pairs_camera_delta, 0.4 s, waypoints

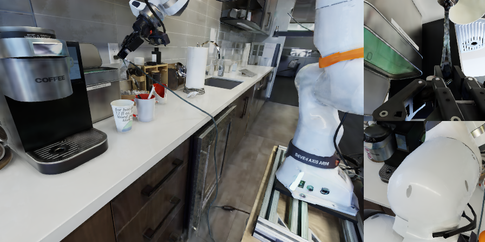R -233 -259 685, -58 82 -7, 59 36 -72, 21. Camera 342, 6 -91 -41

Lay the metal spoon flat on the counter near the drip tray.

position x=-2 y=+3 z=+0 rotation rx=+0.8 ry=-0.9 rz=-1.8 grip=-21
